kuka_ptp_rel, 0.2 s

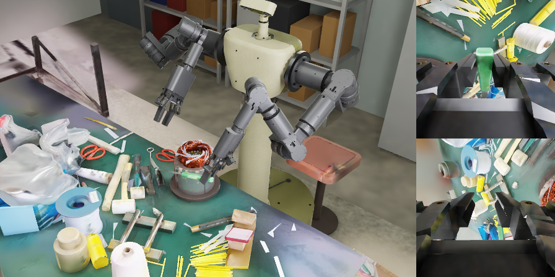R joints -3 105 47 -75 24 114 149, 541 -35 361, 68 4 -73, -73 11 -68, 31. L joints -145 -97 120 -100 -23 117 -140, 578 218 251, 45 -24 -86, 90 13 42, 21. Camera 1495 1055 1265, -61 -55 -56, -67 74 0

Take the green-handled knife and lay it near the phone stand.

R: GRIP(30.7)
L: PTP_REL {A1 3.61, A2 4.65, A3 -10.41, A4 -2.25, A5 -2.64, A6 2.97, A7 3.03}
L: GRIP(0.0)
